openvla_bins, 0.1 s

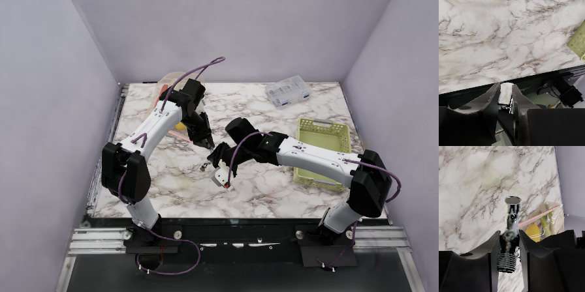R -23 53 826, -76 40 50, -61 -69 -38, 24. L -37 -9 862, 39 38 84, 90 -35 -25, 17. Camera 918, -1 -52 -86

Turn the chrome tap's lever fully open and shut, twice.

128 128 128 128 127 129 0 128 128 128 128 129 126 0
